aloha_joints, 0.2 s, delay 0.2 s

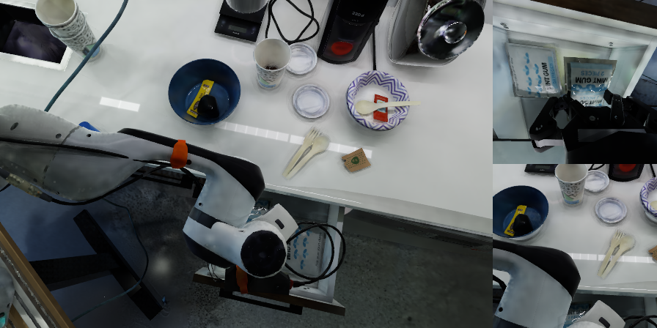R joints 19 77 -70 -90 80 106 -110, 589 -330 -79, 3 8 -100, -70 71 4, 69. Camera 575 -324 732, 16 18 -97, 74 -67 0
[0.335, 1.349, -1.219, -1.565, 1.397, 1.858, -1.920, 0.83]

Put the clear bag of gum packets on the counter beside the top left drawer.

[0.472, 1.210, -1.414, -1.674, 1.234, 1.700, -1.765, 0.35]
